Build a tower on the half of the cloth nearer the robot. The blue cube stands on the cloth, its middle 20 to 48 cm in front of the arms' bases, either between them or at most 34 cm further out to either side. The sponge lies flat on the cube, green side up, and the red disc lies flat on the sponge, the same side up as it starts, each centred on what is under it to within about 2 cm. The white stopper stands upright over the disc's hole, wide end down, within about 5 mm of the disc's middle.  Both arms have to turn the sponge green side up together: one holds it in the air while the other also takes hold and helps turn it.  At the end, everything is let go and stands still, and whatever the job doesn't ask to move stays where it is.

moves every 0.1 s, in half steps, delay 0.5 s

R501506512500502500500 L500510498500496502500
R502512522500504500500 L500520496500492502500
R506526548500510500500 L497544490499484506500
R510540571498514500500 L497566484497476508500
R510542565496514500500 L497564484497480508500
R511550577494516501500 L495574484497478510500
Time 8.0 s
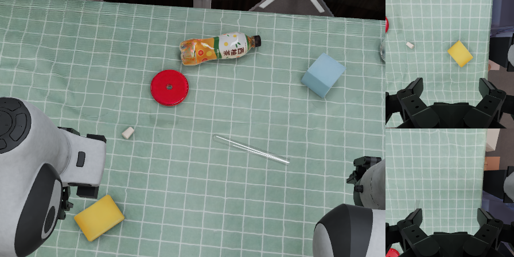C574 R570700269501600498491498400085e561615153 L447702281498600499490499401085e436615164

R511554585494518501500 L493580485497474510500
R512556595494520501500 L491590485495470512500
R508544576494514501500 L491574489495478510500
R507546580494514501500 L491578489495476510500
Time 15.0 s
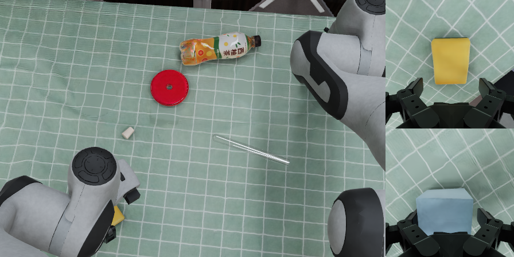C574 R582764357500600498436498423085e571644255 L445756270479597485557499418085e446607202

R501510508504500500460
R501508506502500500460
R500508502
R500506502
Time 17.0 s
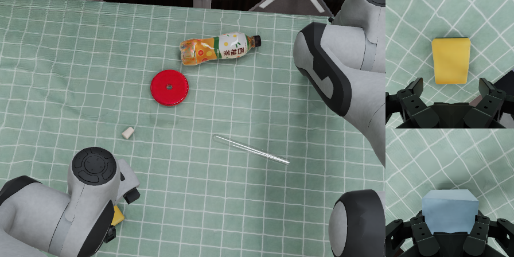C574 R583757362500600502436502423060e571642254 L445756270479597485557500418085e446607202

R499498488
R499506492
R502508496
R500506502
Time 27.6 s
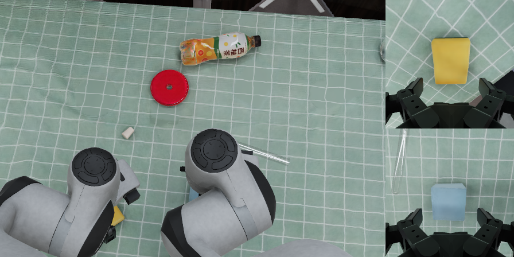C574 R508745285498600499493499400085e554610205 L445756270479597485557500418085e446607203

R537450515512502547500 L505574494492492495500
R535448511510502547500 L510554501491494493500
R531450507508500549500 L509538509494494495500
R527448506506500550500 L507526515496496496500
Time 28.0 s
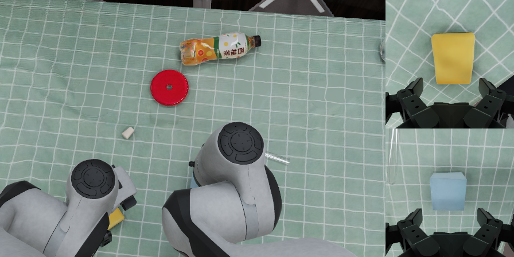C574 R506743287478597497493496400085e555609204 L441762268476596489555504417085e445608207

R525450508506500552500 L508520517
R525450508506500552500 L508518517498496498460
R525450510507500554500 L507518515496496498460
R523450512507500554500 L507520511496496496460
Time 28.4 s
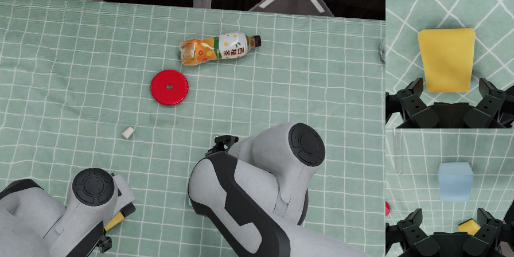C574 R509737290452588502493498400085e557609201 L441769265478597486556501417085e442609217

R523450514507500554500 L506520501494498497460
R523456516504500552500 L505518494494498497460
R522464518504500552500 L507516489494500499460
R522470520502500552500 L507502489496500498460
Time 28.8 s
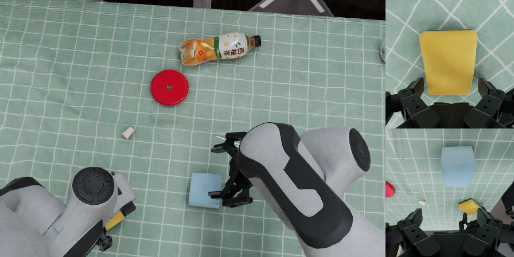C574 R511731291430571504493499400085e561608201 L441769267477597488557503418068e442609219

R522476524503500554500 L507490489
R522478528503500554500 L518464496496502494490
R525480530503500554500 L528438502497506490490
R522484528502500548500 L541416509501514488490
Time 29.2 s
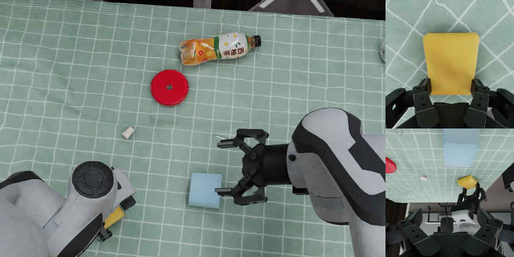C574 R513722292413548506493500400085e564609203 L441769269478597487557502418056e441610220

R522486526502498544500 L547400512505520490490
R520490522501498538500 L547396510509520489490
R518488521501498536500 L553400512509522487490
R518488521501498536500 L557408513509522483490
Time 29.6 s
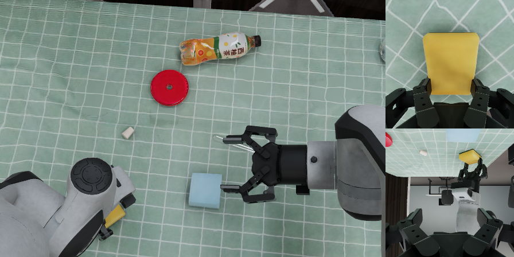C574 R514715293403522507493501400085e566611211 L443768270482597484559498419055e442609218

R520486518501498536500 L563414515508524479490
R517496515500498526500 L551436504504518482490
R519496514498498526500 L554438503504518482490
R517492515499498530500 L559436505504520480490
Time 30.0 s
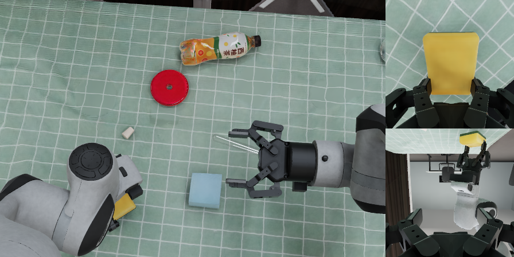C574 R516711295400500508492501400085e568615221 L450757274487598488552496415055e445608207

R517486515501498534500 L571428510504522476490
R515494513500498526500 L558438503504518480490
R515498513500496528500 L560436503504518478490
R513494513501496530500 L564434503504520476490
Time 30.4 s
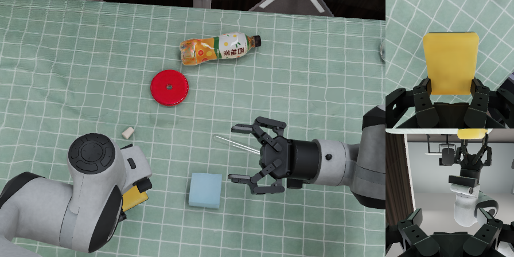C574 R517708296401486508492501400085e570618227 L457748279492599492545496411055e446607198

R515488513501496536500 L573426506506524473490
R513494511500496528500 L560438499504520478490
R513498511500496526500 L564434501504520478490
R513498511500498524500 L570432500504522476490
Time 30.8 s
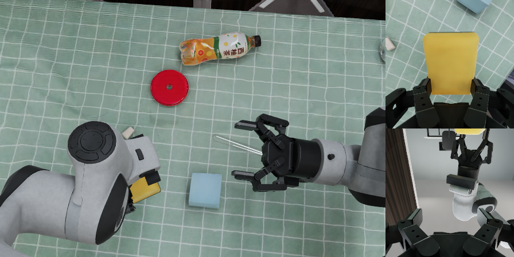C574 R519705298405471508491501400085e572622234 L465741284500600495537495407055e444607195

R513492511500498526500 L579424505506524471490
R513496509500496520500 L564436499504520476490
R511498507500496518500 L566434498504520476490
R511500507499496514500 L570432500504522474490
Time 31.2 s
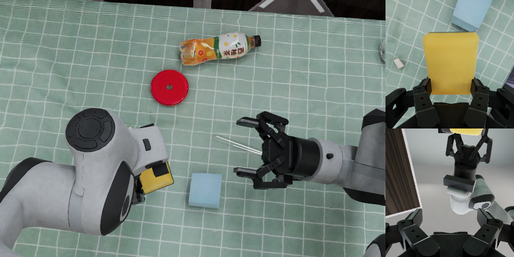C574 R520702299410458507492501400085e573626239 L472734288508600497529495404055e443607194

R511500507499496514500 L581426503506524471490
R510502505499496512500 L568438496504520476490
R510504505499498508500 L570436498504522476490
R508506505499498506500 L576436499504524474490
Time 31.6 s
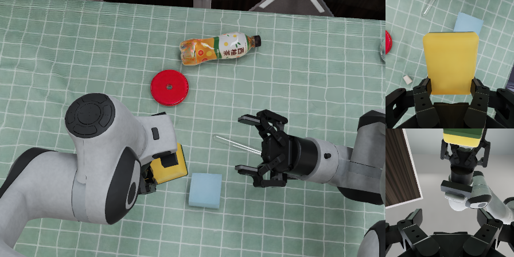C574 R521701299414450507492501400085e574629242 L480727292515599498522495402055e442607194

R508506503 L581432503504526472490
R506506503 L570444500502522476490
R506506503 L564450501500520476490
R506506501 L560460499500518478490
